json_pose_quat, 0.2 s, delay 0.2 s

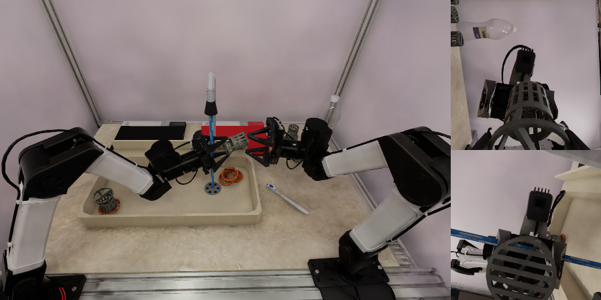R 302 -159 214, 24 97 0, 28 -7 -96, 86. L 301 -81 207, 31 -93 21, -7 20 98, 56. Camera -199 -35 638, 75 -7 -66, -7 -100 2
{"right": {"position": [0.302, -0.159, 0.214], "rotation": [0.681, -0.707, -0.018, -0.188], "gripper": 0.086}, "left": {"position": [0.301, -0.081, 0.207], "rotation": [0.767, 0.621, 0.098, 0.125], "gripper": 0.056}}

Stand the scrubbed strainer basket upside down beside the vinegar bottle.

{"right": {"position": [0.317, -0.139, 0.218], "rotation": [0.677, -0.708, -0.009, -0.201]}, "left": {"position": [0.302, -0.081, 0.207], "rotation": [0.766, 0.622, 0.098, 0.125], "gripper": 0.016}}
